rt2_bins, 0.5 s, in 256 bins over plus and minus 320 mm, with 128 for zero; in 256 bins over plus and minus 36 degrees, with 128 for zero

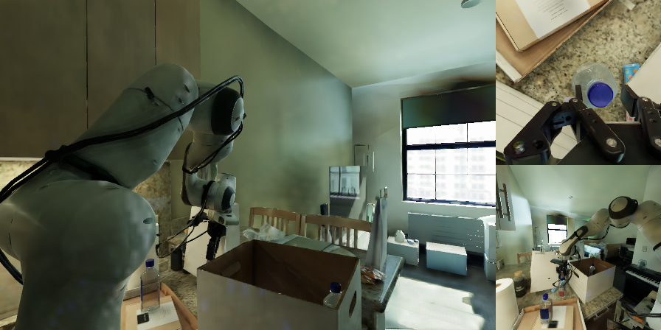R 551 317 175, -12 17 -98, 83 56 0, 52. Camera -111 -358 547, 80 60 0, 60 -80 -1

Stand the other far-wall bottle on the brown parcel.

0 130 111 173 108 110 138 106
